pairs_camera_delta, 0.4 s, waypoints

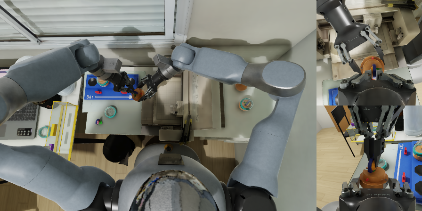R -99 -50 879, -68 50 53, -25 -84 48, 64. L -116 -65 839, 43 34 84, -23 94 -26, 11. Camera 1002, -5 -22 -97

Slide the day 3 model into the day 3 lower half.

R: position x=+0 y=+1 z=-1 rotation rx=+0.3 ry=-0.1 rz=+0.6 grip=-41 | L: position x=+0 y=-1 z=-1 rotation rx=+0.2 ry=+0.3 rz=-0.1 grip=+39
